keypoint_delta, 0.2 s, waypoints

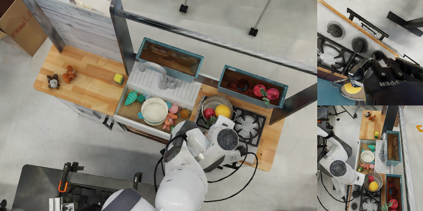R 186 1233 138, -3 99 12, -97 0 -26, 32. Camera 1267, -1 97 22, 100 1 0

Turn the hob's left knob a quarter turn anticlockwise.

R504500501462500493527500504
